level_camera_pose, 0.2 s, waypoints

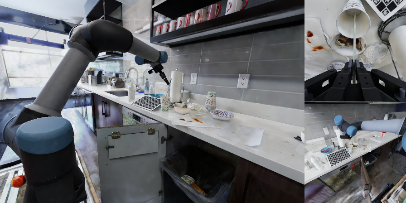R 123 63 992, 59 80 -6, 10 0 100, 5. Camera 294, 1 22 98, 100 -3 0
R531516498559580494510500600005

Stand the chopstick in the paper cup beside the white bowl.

R531529498559581494509500600000
